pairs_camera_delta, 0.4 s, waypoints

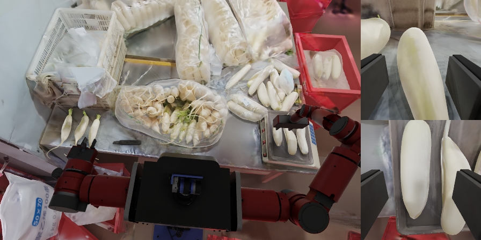R 587 43 1224, 11 31 94, 99 5 -13, 58. L -577 133 1373, 17 -76 62, 98 16 -7, 51. Camera 1317, 1 -46 -89

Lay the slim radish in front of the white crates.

R: position x=+0 y=-1 z=+0 rotation rx=+0.5 ry=-0.1 rz=+0.6 grip=-1 | L: position x=+1 y=-37 z=-73 rotation rx=-0.2 ry=-0.1 rz=-0.1 grip=-1
